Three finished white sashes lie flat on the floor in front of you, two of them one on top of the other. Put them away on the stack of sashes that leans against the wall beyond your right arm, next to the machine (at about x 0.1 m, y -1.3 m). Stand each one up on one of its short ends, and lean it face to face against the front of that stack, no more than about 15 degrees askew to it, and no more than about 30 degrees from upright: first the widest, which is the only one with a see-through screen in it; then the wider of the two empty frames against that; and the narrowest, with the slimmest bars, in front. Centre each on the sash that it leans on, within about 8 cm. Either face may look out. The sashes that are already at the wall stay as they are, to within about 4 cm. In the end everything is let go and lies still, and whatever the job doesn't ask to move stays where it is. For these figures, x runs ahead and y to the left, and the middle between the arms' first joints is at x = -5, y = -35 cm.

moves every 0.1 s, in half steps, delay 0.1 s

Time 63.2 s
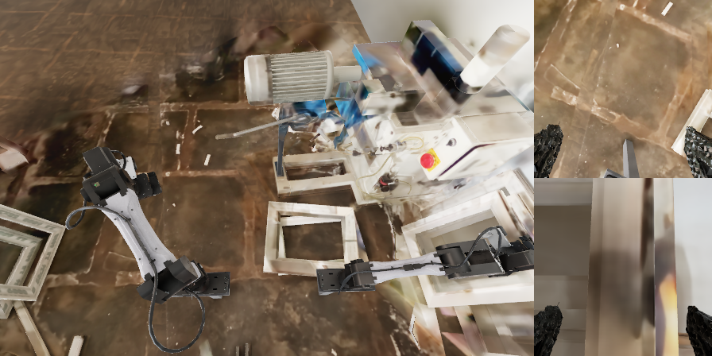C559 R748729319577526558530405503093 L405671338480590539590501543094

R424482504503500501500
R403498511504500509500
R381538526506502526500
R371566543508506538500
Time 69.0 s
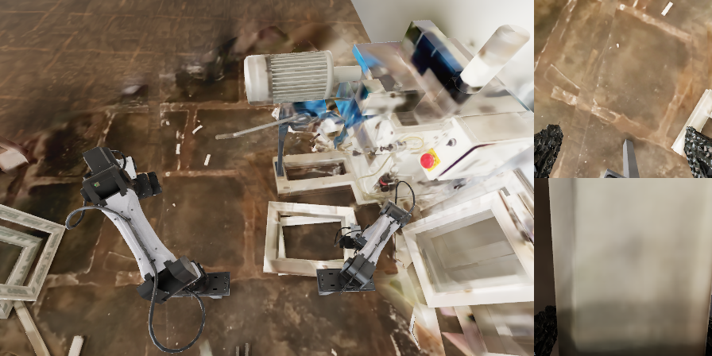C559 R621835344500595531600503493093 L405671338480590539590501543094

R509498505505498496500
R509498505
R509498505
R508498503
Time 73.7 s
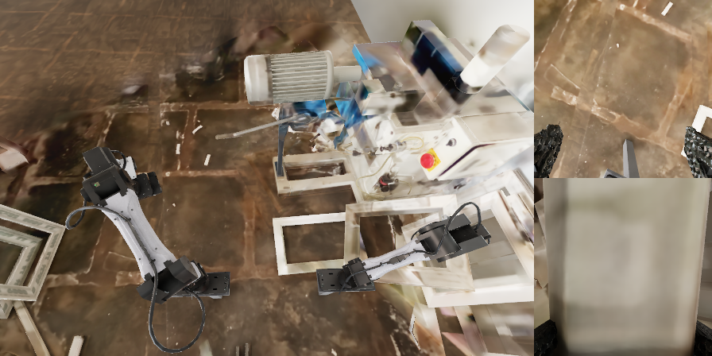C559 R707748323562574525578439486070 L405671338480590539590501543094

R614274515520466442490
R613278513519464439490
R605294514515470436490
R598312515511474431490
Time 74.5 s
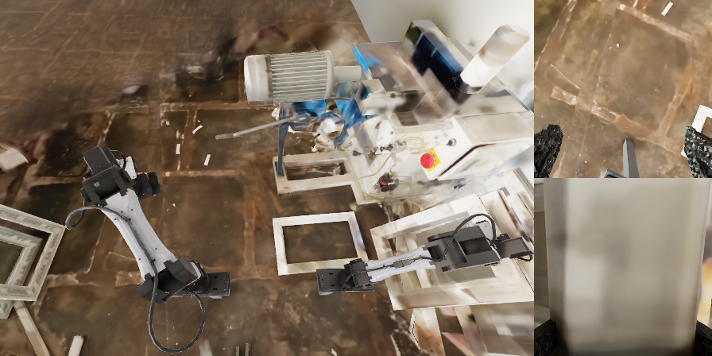C559 R727732315573559536560421508070 L405671338480590539590501543094

R560316521514496438490
R559314519518498441490
R556318521518500443490
R553322520519500445490
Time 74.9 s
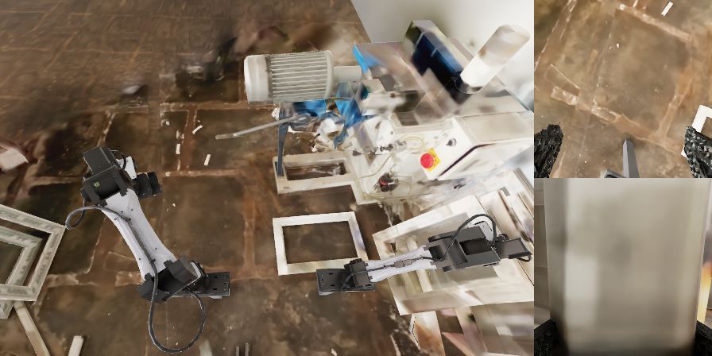C559 R729731316574556536557418511070 L405671337480590539590501543094

R551324521518500448490
R550326519518500448490
R550330519519500450490
R548334518517500450490
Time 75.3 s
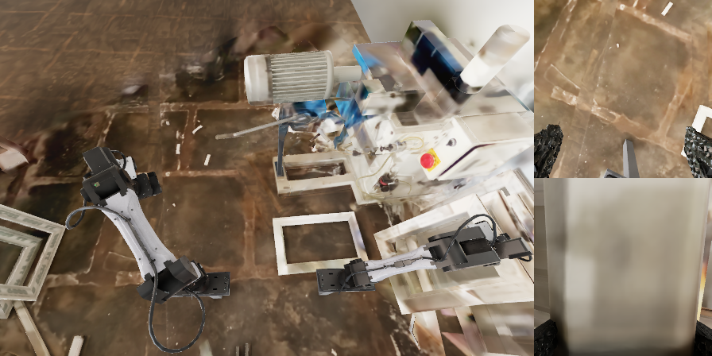C559 R729730316575554537555417510070 L405671337480590539590501543094

R543344515514502454490
R534362510511500457490
R524384507507500463490
R517410506503500471490
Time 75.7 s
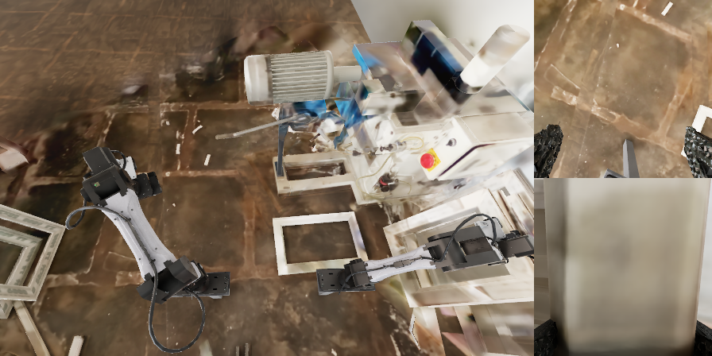C559 R733720317580545539547412505070 L405671337480590539590501543094

R515438505502500478490
R513464501500500485490
R510482498500500489490
R506492500500500494490
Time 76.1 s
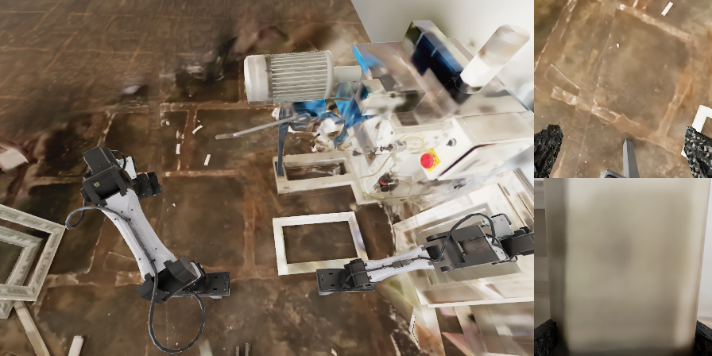C559 R735711318584538540539408504070 L405671337480590539590501543094

R504496500
R504498500
R504498500
R504498500
R504498500
R504498500
R504498499
R504496500
R504498500
R504496500
R508508499500502494490
R511520500499504492490
R520544501498504490490
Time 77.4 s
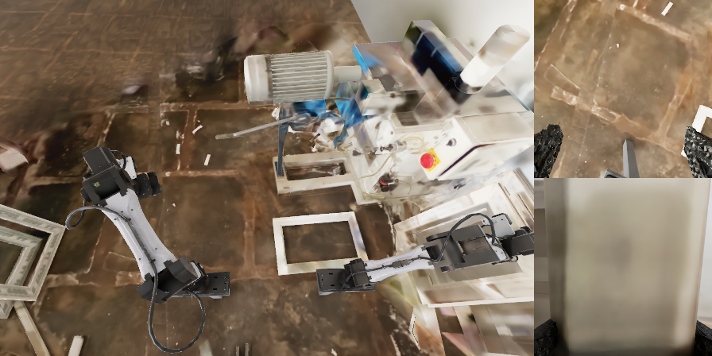C559 R735710318584536540538408504070 L405671337480590539590501543094

R527574498498508490490
R531604496498508494490
R531626496496508500490
R526624496495508504490
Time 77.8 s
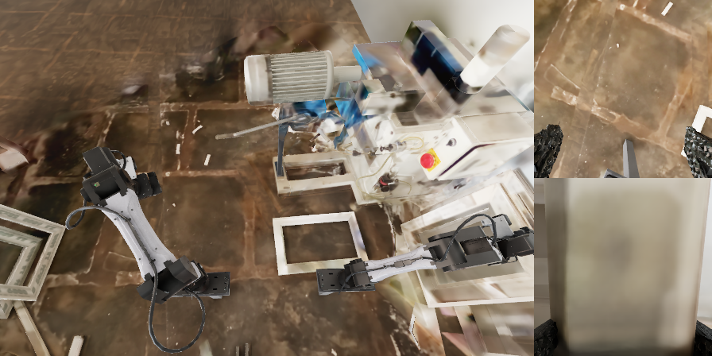C559 R739714318587530540531405503070 L405671337480590539590501543094

R522610496497506503490
R523584497497506499490
R525562497498506494490
R525544497499506492490
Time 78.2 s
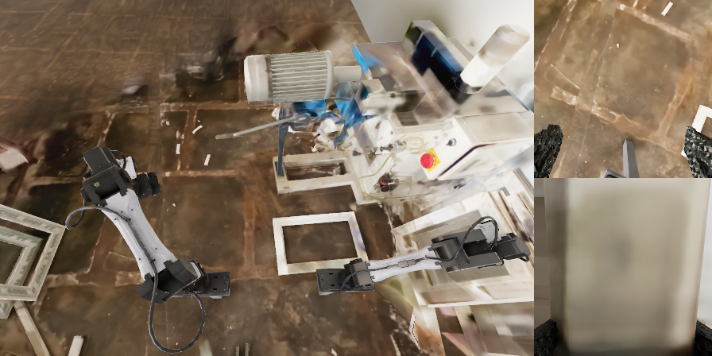C559 R741730318585535539537407504070 L405671337480590539590501543094

R522538496498506490490
R517536495499506492490
R514540497497504493490
R510536498497504493490
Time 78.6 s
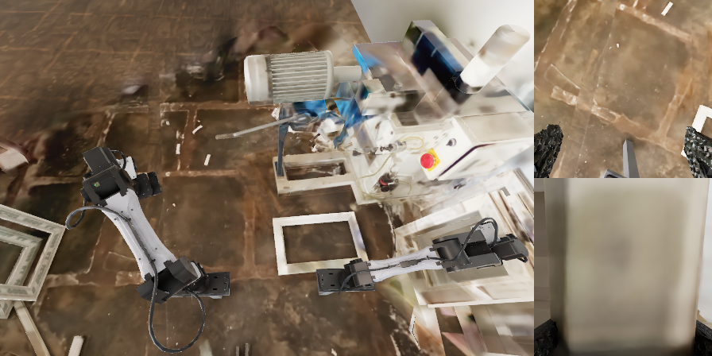C559 R743732318586534539536407503070 L405671337480590539590501543094

R507534497498504494490
R507534495498504494490
R507534495498504494490
R507534495498504494490
R507534495498504494490
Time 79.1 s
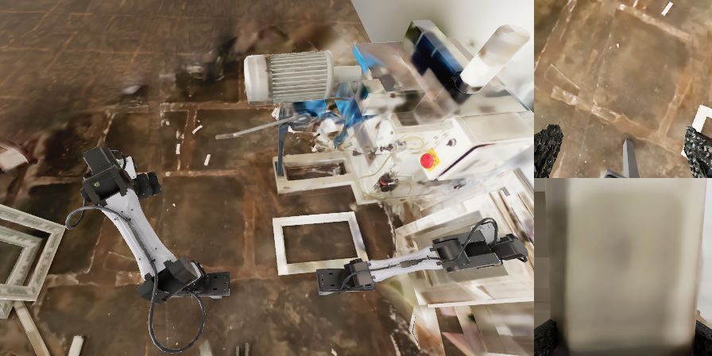C559 R743732318586534539535407503070 L405671337480590539590501543094

R505532496498504494490
R502530495496504495490
R500528496497504497490
R497526497
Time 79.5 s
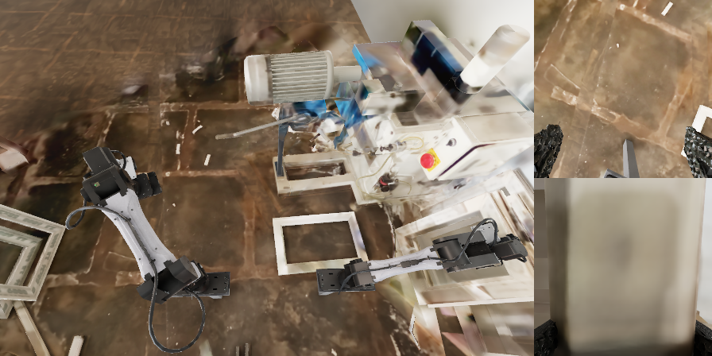C559 R744733318587532539534406502069 L405671337480590539590501543094

R497526497
R497526497
R497524497
R496524495
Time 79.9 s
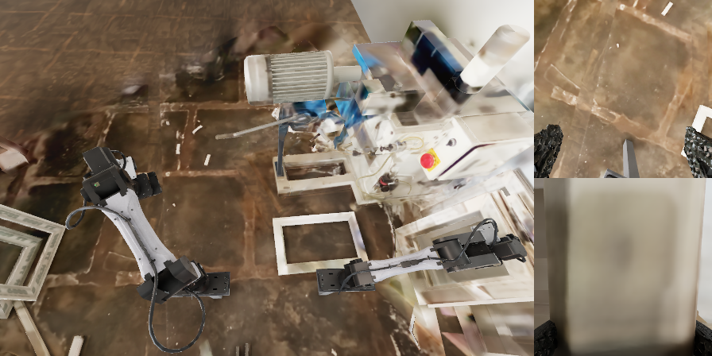C559 R745733318587531539533406502069 L405671337480590539590501543094

R496524495
R494524496
R494522496
R494522496
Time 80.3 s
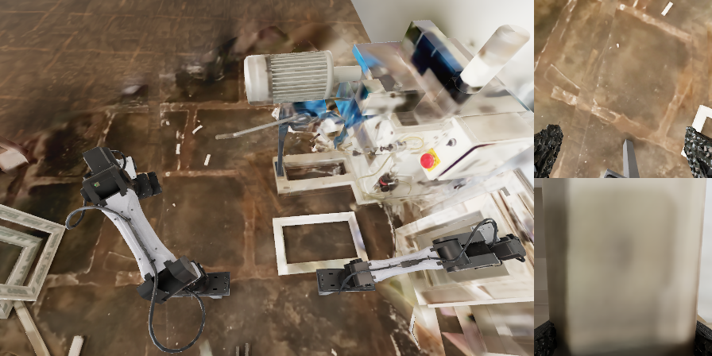C559 R745733318588530538532405501069 L405671337480590539590501543094

R494522496
R494520496
R492522497
R492522497
R492522497
R492520497
R492520497
R492520497
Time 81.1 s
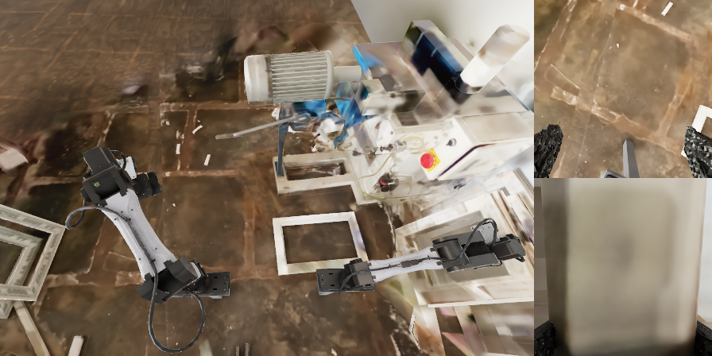C559 R745733318588529538531405501069 L405671337480590539590501543094

R492520497
R492520497
R499516496496498506490
R503512497496498510490
R508508499496498512490
R512504497495498515490
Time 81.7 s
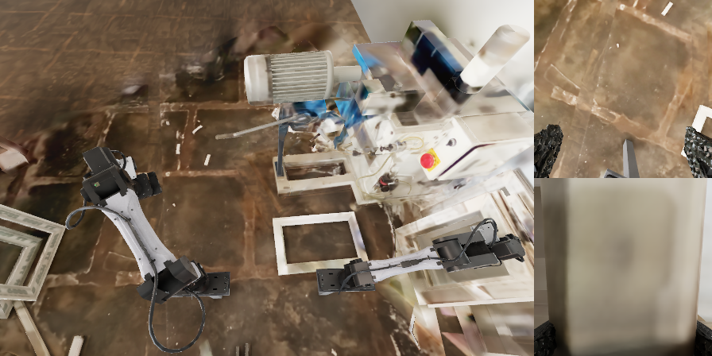C559 R745733318588529538531405501069 L405671337480590539590501543094

R510504498495498515514
R504502499496498512509
R499500498496498510508
R493508498500498517500
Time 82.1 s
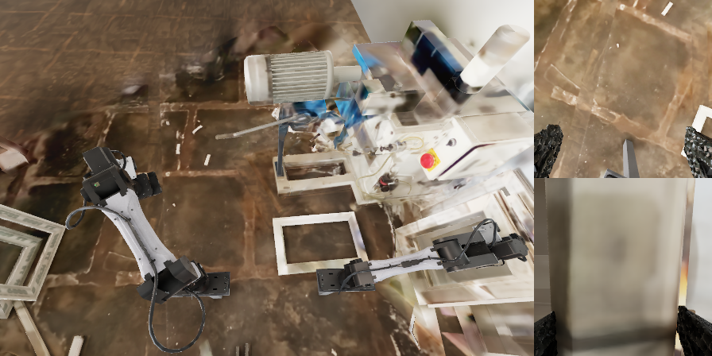C559 R747732318589529537530405503079 L405671337480590539590501543094

R494506500500498517500
R494506500500498517500
R493506498500498517500
R493508498500498517516
R493508498502498516516
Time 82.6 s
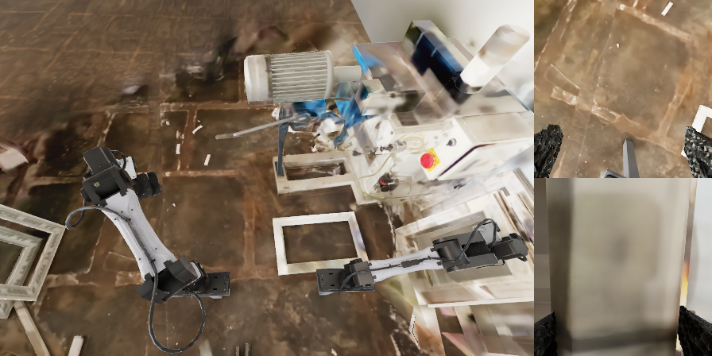C559 R748732318588529537530405504082 L405671337480590539590501543094

R490514502500498517508
R486520501501498519500
R486522501500498517500
R485522500500498517500
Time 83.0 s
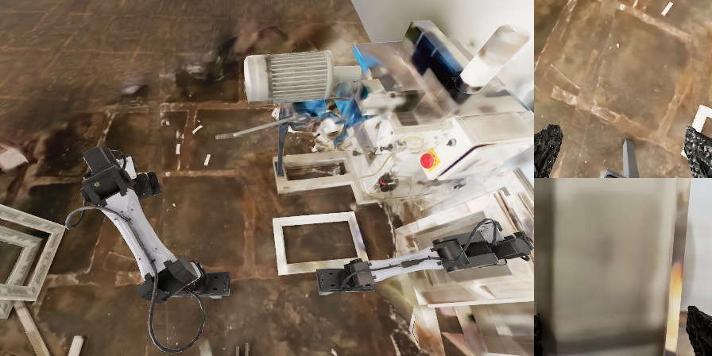C559 R748731318588529536530405504094 L405671337480590539590501543094

R486522501501498514500
R488522503501498513500
R490522502502498510500
R492520501501500508500
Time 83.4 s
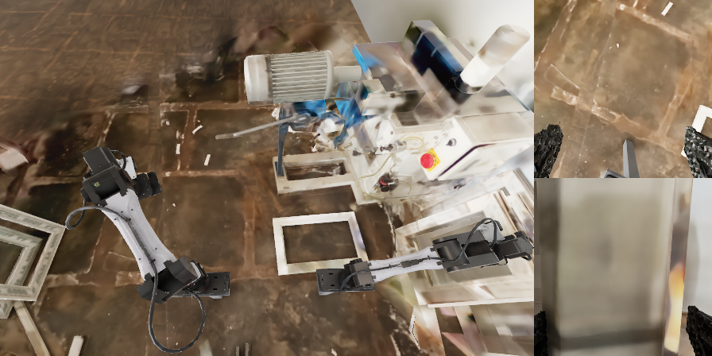C559 R748731318587533537534406504094 L405671337480590539590501543094

R494516500
R496512500
R497510499
R497508499
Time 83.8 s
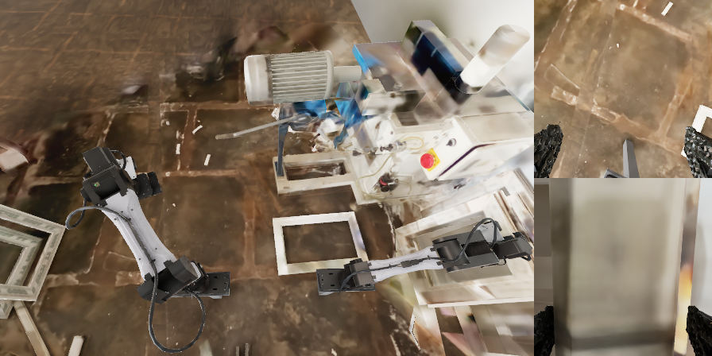C559 R747732319586535537536407503094 L405671337480590539590501543094

R497508499
R497508499
R497504499
hold
hold
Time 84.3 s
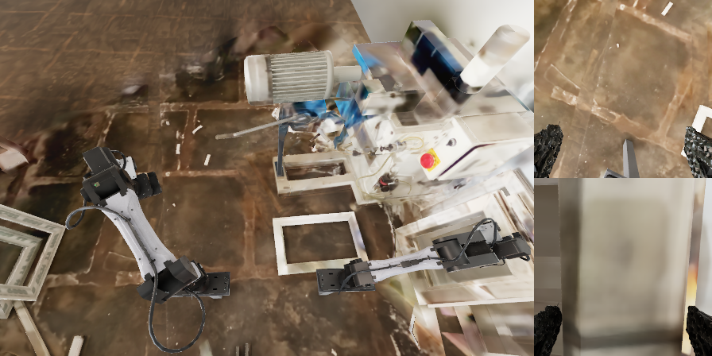C559 R746734318586536537537407504094 L405671337480590539590501543094

R502496499
R502496499
R502496499
R502496499
R502496499
R502496499
R502496499
R496486500
R490474497
R490474497
R497476499
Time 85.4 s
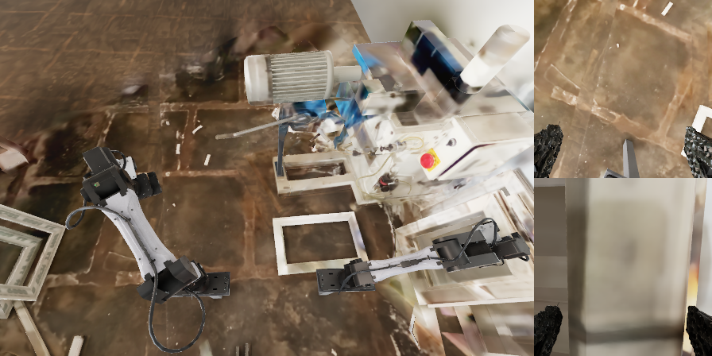C559 R745733318586536537537407504094 L405671337480590539590501543094

R500488500
hold
hold
hold
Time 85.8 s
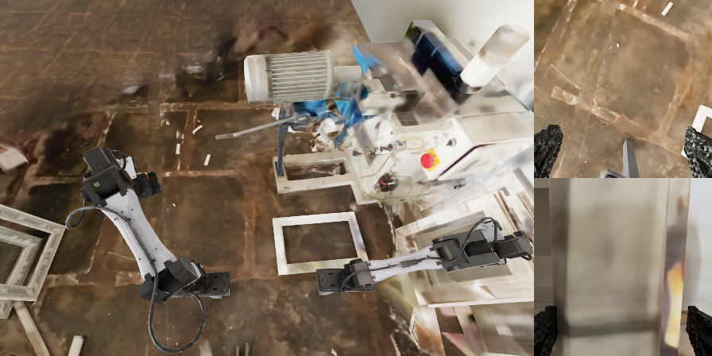C559 R745730318586535537536407503094 L405671337480590539590501543094

R488494498
R480486497
R473478498
R475468497
R475468497
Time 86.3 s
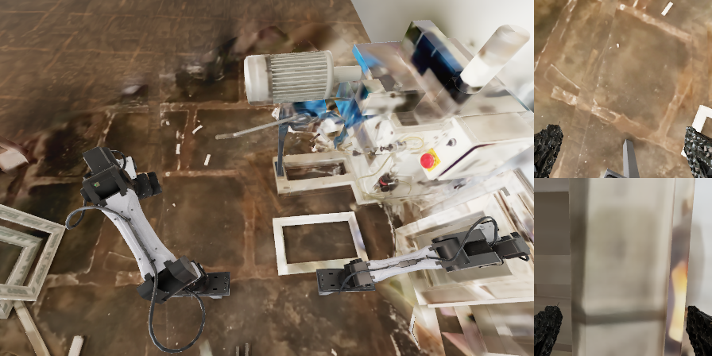C559 R741730318585537537539408504094 L405671337480590539590501543094

R476472499
R476472499500500494500
R474470500502500493500
R486472501502500493500
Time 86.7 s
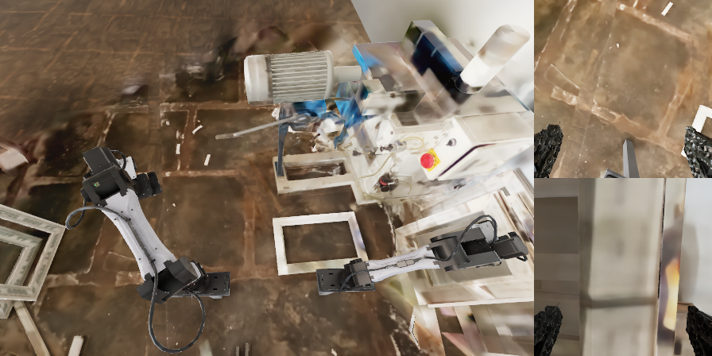C559 R736728317585538537540408504094 L405671337480590539590501543094

R497476503502500493500
R504480505502500493500
R504486505502500493500
R504486505500500494500
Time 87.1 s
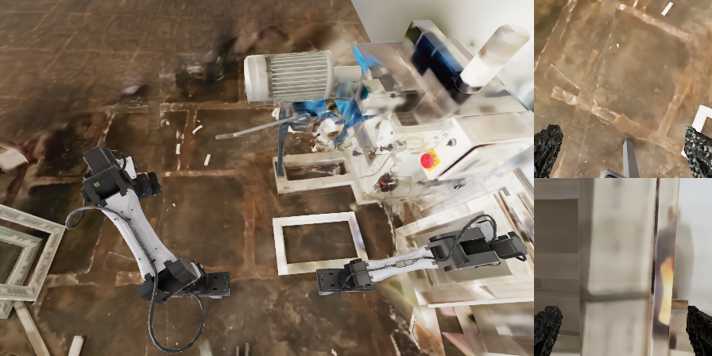C559 R734726317585537537539408504094 L405671337480590539590501543094

R504488505
R503490503
R503492503
R503494501
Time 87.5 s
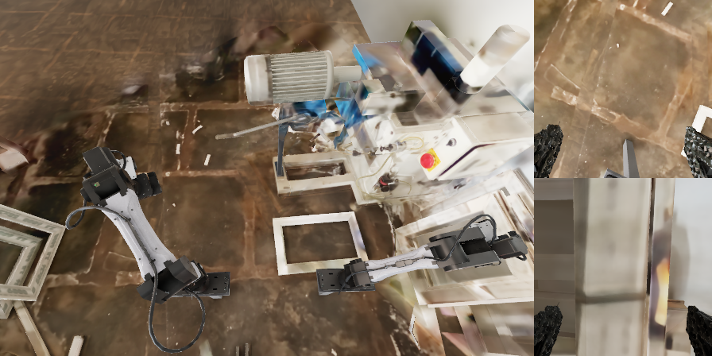C559 R735725317586536537537407504094 L405671337480590539590501543094

hold
hold
hold
R488514507500500506486
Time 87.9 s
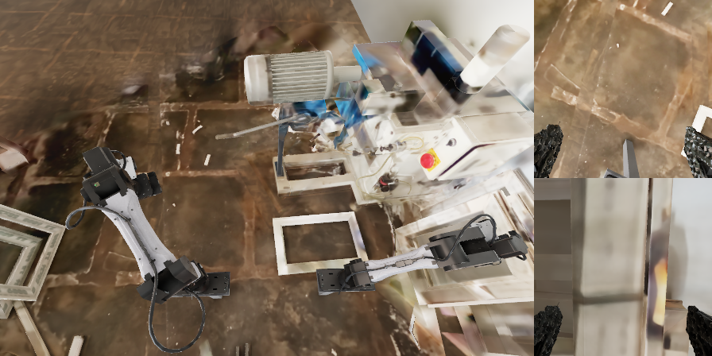C559 R735725317586535537537407504094 L405671337480590539590501543094

R475528512501500513486
R451554524501500523493
R435578530503500533500
R412606537501500547500
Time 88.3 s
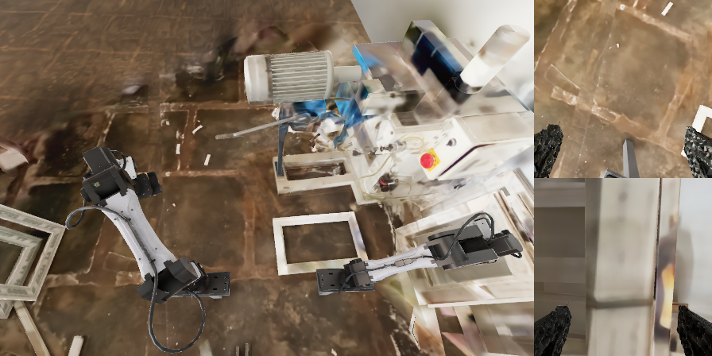C559 R731728320584539538540408504080 L405671337480590539590501543094

R395628539501502556500
R379646542497504564500
R369654544497504568500
R361656540493506569500
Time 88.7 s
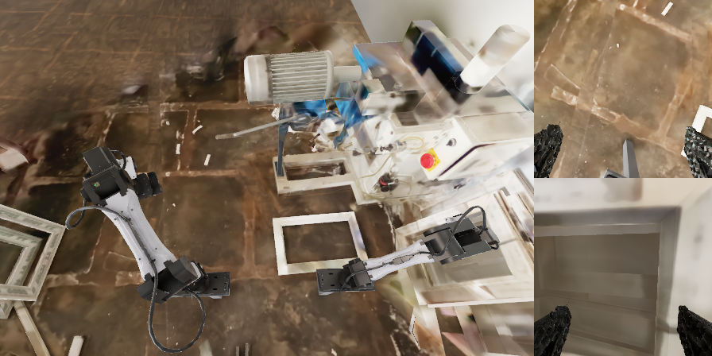C559 R716743328573556539559419505080 L405671337480590539590501543094

R358658537493506569500
R351666531489508569500
R345676527486508572500
R335692523482508574500
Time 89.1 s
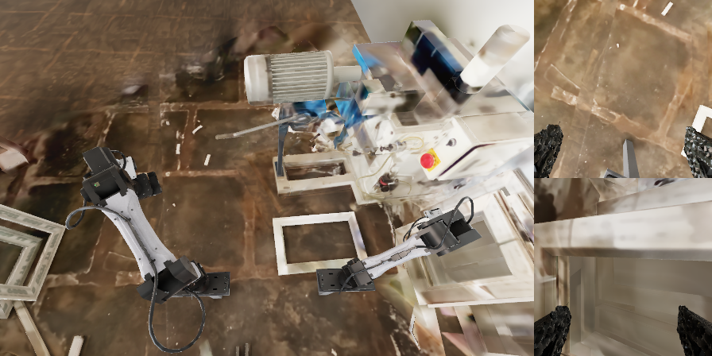C559 R698758339558572539576435506080 L405671337480590539590501543094

R322704517479506577500
R315700511476506576500
R314690509475508572500
R319680505473508567500
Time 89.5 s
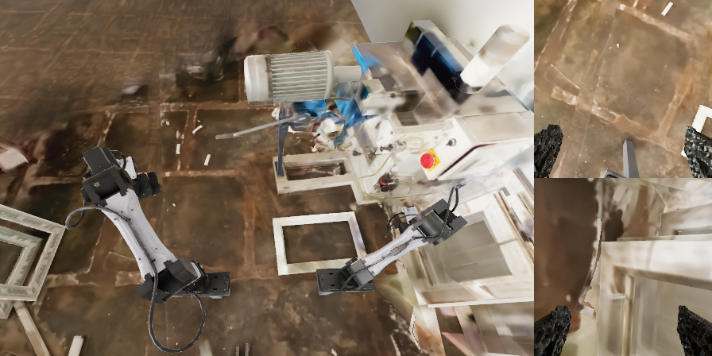C559 R677780348536587535590458510080 L405671337480590539590501543094

R325670505471508563500
R344652502473508556500
R357636497475508551500
R372618486476508544500
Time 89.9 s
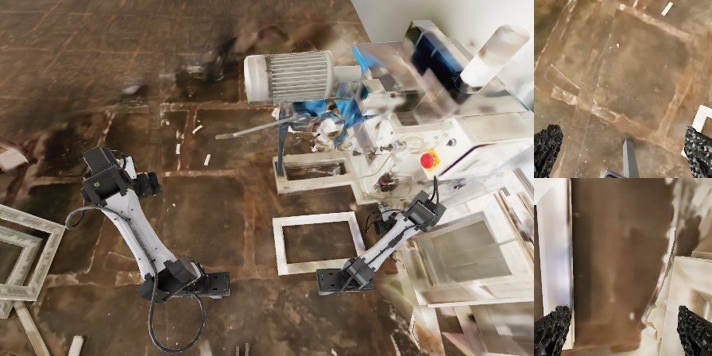C559 R656800356516595528597480513080 L405671337480590539590501543094

R383606477478508541500
R399590467478506537500
R412576464479506534500
R427560458481504529500
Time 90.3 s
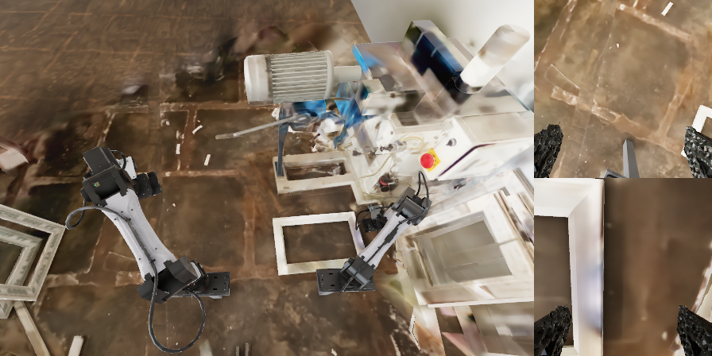C559 R646810360509597524599488512080 L405671337480590539590501543094

R437550454482504526500
R440546451482502526500
R441546450482502526500
R441546450482500526500
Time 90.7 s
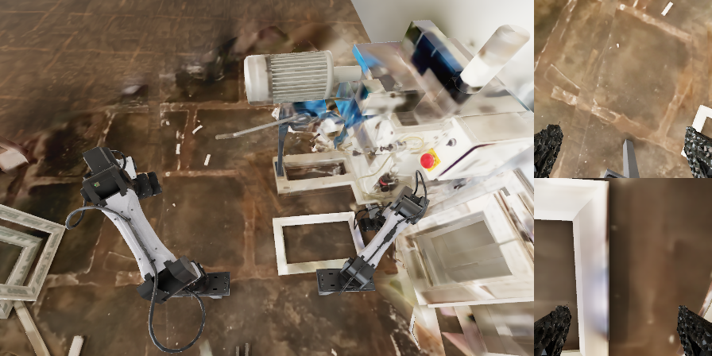C559 R645811361508597524599489511080 L405671337480590539590501543094

R441546450482500526500
R445542453484500524500
R455528462488500518500
R474512478492500512500
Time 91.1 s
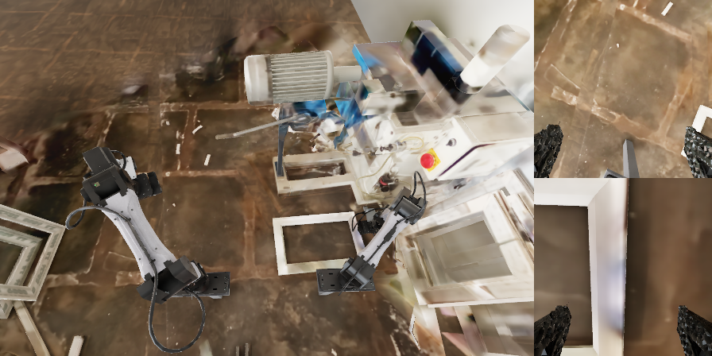C559 R640816356501598519599497511080 L405671337480590539590501543094

R487502490496500506500
R493500494
hold
hold
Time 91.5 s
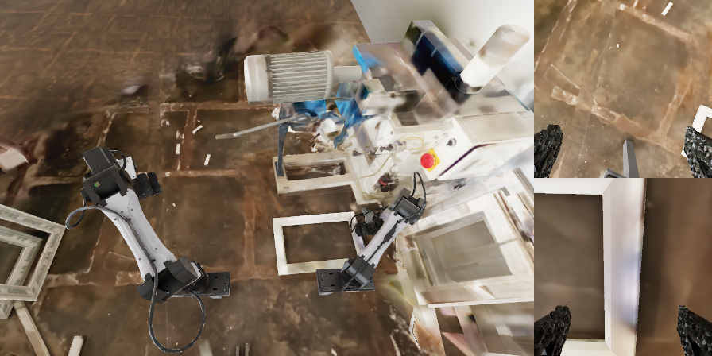C559 R637817354497599516599501511080 L405671337480590539590501543094

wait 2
R502510499
R504522499
R504546494
R505564491
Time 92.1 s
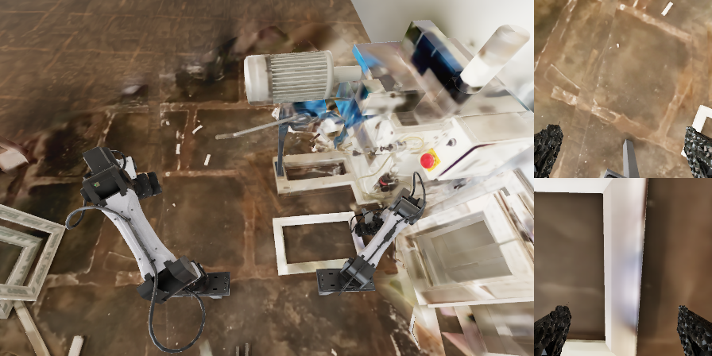C559 R637819354496599516599502511080 L405671337480590539590501543094

R505574491
R511574496505500496500
R519556503508500493500
R524542507508500493500
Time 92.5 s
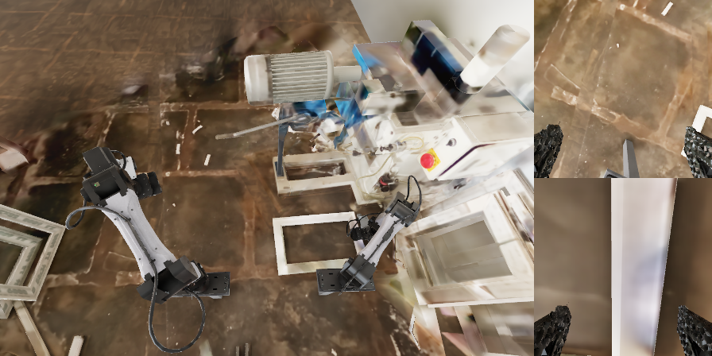C559 R634831351493599512599506511080 L405671337480590539590501543094

R526520511510500492500
R527508513510500492500
R521500509508498493500
R518500508506498493500
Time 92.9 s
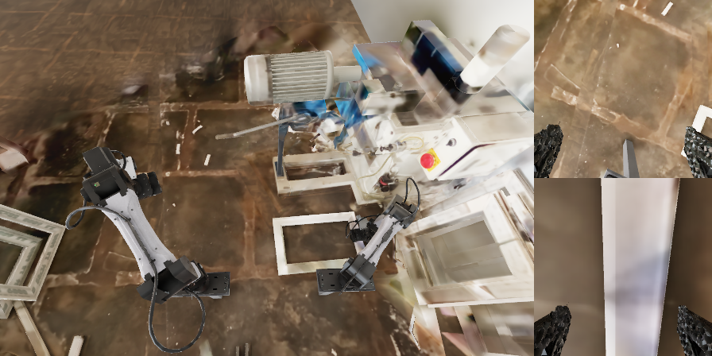C559 R635834351494599513599505510080 L405671337480590539590501543094

R518514508506498493500
R516528507504498494500
R510536503
R504536500
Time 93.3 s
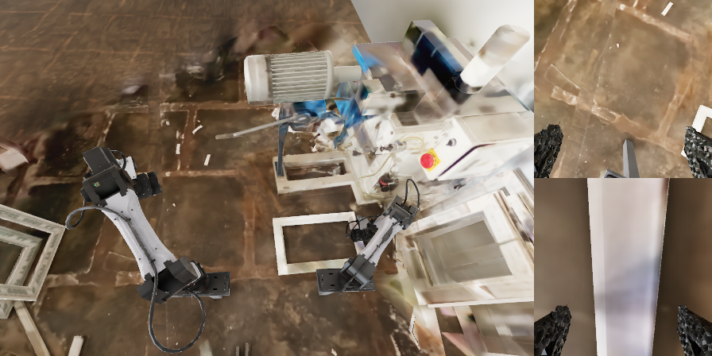C559 R637837352496599515599503510080 L405671337480590539590501543094

R504530499
R507524502
R507514502
R507506502
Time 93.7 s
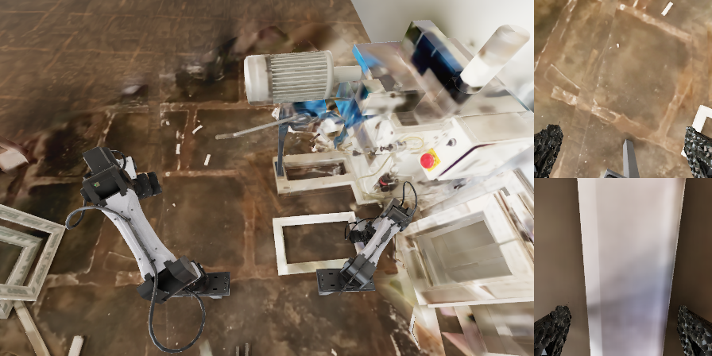C559 R637842352496599515599503510080 L405671337480590539590501543094

R506502500
R504502500
R506502500
R504502500
R504502500
R504500499
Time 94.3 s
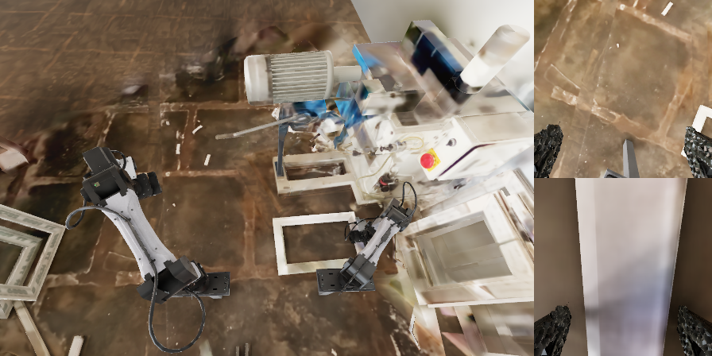C559 R637842352496599515599503511080 L405671337480590539590501543094

R504500499
hold
hold
hold
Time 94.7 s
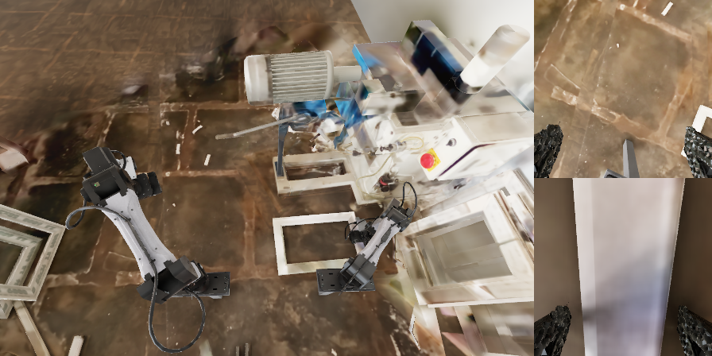C559 R637842352496599516599502511080 L405671337480590539590501543094

hold
R504500499500502500469
R506500500500502500469
R506500500500502500460
R504500500500500500460
